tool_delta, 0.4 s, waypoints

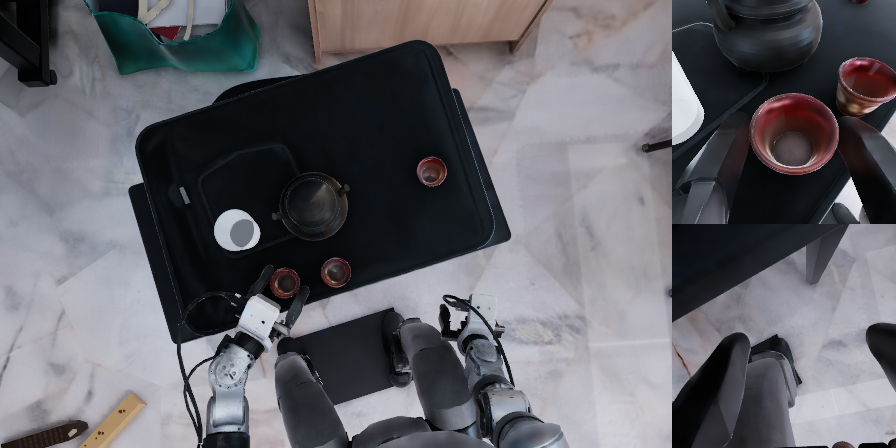R 249 1219 -34, 1 88 47, 99 4 -10, 69. L -80 1005 23, 45 43 78, 88 -6 -48, 48. Camera 1748, 0 99 12, 100 0 0

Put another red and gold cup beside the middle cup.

R500500500 L499514509494500505489
